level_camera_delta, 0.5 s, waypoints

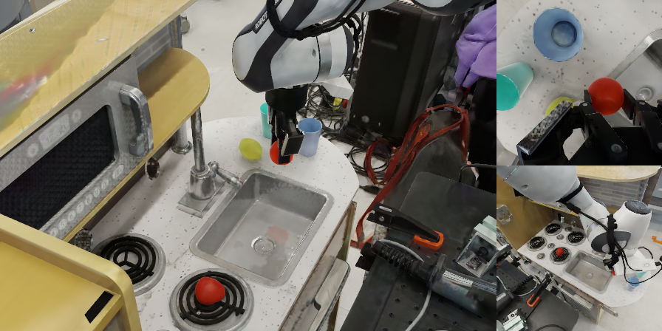R 63 758 898, -3 100 -2, 25 -1 -97, 43. Camera 816, 0 66 75, 100 0 0

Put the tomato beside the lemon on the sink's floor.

R495562402500488498460
